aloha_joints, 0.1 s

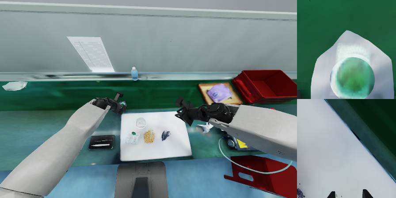R joints -38 -58 80 92 -48 -27 10, 501 -230 128, 30 39 -87, 79 -62 -1, 24. L joints 16 11 -22 -54 -5 40 21, 611 156 -8, 35 -20 -92, -49 -87 0, 88. Torso joints -79. Base. Camera 344 -34 609, 47 -5 -88, -3 -100 4
[0.275, 0.184, -0.376, -0.947, -0.091, 0.697, 0.374, 0.98, -0.657, -1.007, 1.402, 1.603, -0.839, -0.465, 0.174, 0.27, -0.079, 0.000, 0.000, 0.000]

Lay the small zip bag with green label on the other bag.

[0.278, 0.183, -0.378, -0.939, -0.092, 0.688, 0.377, 0.99, -0.657, -1.007, 1.402, 1.603, -0.839, -0.465, 0.174, 0.27, -0.079, 0.000, 0.000, 0.001]
